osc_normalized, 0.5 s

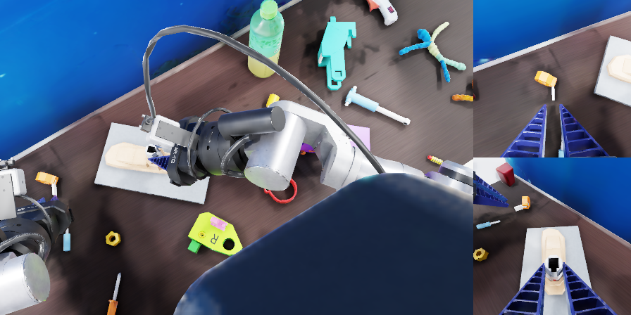R 433 3 76, 54 60 -58, 74 -67 -1, 25. L 464 214 49, 61 -22 -76, -34 -94 0, 21. Camera 136 6 878, 25 -15 -96, -52 -85 0

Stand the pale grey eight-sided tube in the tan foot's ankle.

[0.001, 0.001, -0.013, 0.000, 0.000, 0.000, 1.00, 0.000, 0.000, 0.000, 0.000, 0.000, 0.000, 0.60]
